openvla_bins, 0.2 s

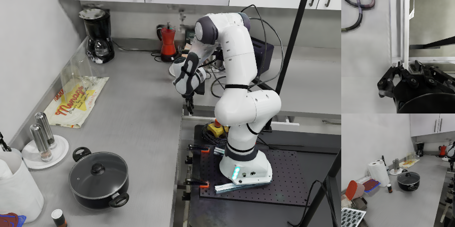R 124 -20 1734, 23 74 62, -11 66 -74, 49. Camera 1108, 0 -77 -64

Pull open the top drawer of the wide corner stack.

124 128 129 128 126 130 142
